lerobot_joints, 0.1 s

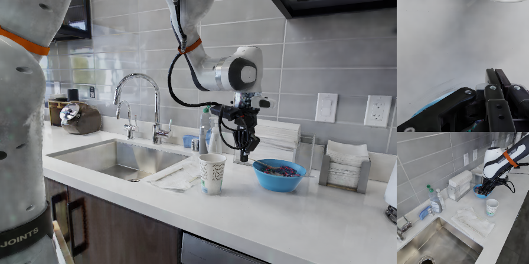R joints 5 23 0 -114 0 139 23, 616 52 103, 2 0 -100, 32 95 1, 4. Camera 11 -433 346, 63 75 -21, 77 -64 3
{"j1.pos": 4.9, "j2.pos": 22.9, "j3.pos": 0.0, "j4.pos": -113.7, "j5.pos": 0.0, "j6.pos": 139.2, "j7.pos": 23.0, "grip.pos": 5}

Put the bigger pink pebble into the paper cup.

{"j1.pos": 7.1, "j2.pos": 11.2, "j3.pos": -0.8, "j4.pos": -120.9, "j5.pos": -0.1, "j6.pos": 133.2, "j7.pos": 32.6, "grip.pos": 0}
